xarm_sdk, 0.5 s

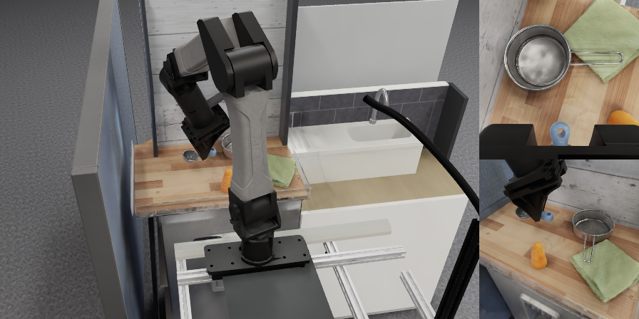R 308 75 55, 19 -37 -91, -95 -29 -8, 15. Camera -660 148 755, 79 -13 -60, -16 -99 1
arm.set_servo_cartesian([307.5, 75.2, 55.3, -174.7, -24.1, -75.5])
arm.set_gripper_position(174)

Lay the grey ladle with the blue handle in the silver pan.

arm.set_servo_cartesian([359.2, -17.9, 72.7, -163.8, -40.1, -80.9])
arm.set_gripper_position(0)
